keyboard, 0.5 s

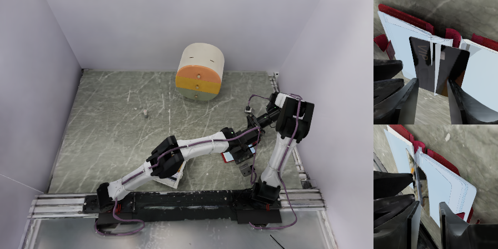R 327 904 466, -75 61 -26, 58 79 20, 22. L 286 902 423, 45 88 16, -83 48 -30, 29. Camera 938, 4 86 51, 100 -4 0

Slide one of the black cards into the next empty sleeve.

R> f1 w1 z2 L> r2
